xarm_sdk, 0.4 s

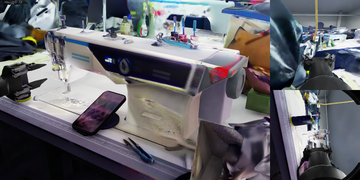R 222 -444 124, 100 -3 -1, 1 -9 100, 44. L 655 205 226, 95 -14 -28, -15 -99 0, 90. Camera -294 -1108 419, 76 51 -40, 56 -83 0
right.set_servo_cartesian([222.5, -443.5, 124.1, 90.6, -5.4, 88.2])
right.set_gripper_position(415)
left.set_servo_cartesian([654.9, 205.1, 226.1, -179.3, -74.0, -9.2])
left.set_gripper_position(850)

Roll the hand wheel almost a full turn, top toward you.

right.set_servo_cartesian([191.0, -497.0, 134.7, 96.5, -20.3, 81.3])
right.set_gripper_position(426)
